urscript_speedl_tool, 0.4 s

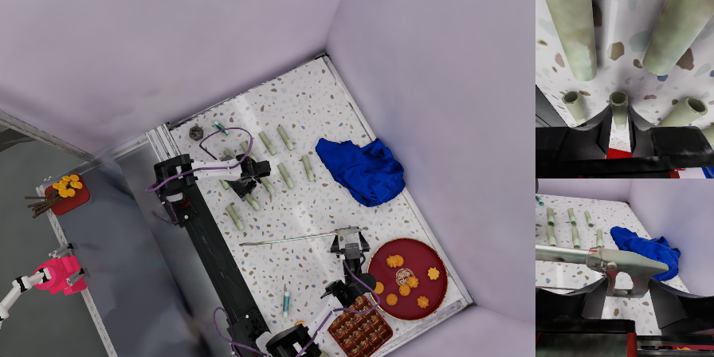R 276 1265 19, -7 13 99, 97 -24 10, 70. L -86 1415 169, -14 98 -13, 73 19 66, 25. Camera 1434, 0 99 16, 100 0 0

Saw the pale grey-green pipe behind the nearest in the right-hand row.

speedl(in_tool([0.000, 0.000, 0.000, 0.00, 0.00, 0.00]), a=5) # right
rq_move(169) # right
speedl(in_tool([-0.004, -0.005, -0.013, -0.01, -0.05, 0.00]), a=5) # left
rq_move(123) # left
